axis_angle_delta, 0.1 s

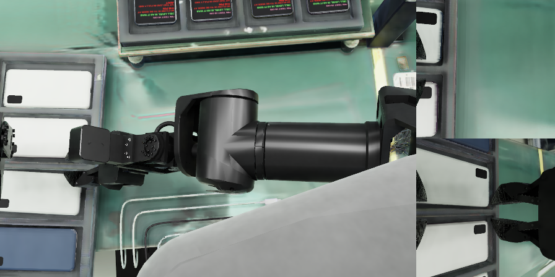R 285 275 71, 8 76 -65, 99 -11 -1, 19. L 300 399 73, 1 26 -97, 99 -10 -1, 20. Camera 150 46 929, 19 -1 -98, -8 -100 0

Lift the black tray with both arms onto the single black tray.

right position: 0.2 -0.9 4.7; rotation: 0.95 -0.13 0.27 0.3; gripper: 2.0
left position: -0.7 -0.3 4.7; rotation: -0.53 -0.65 -0.55 0.8; gripper: 2.0
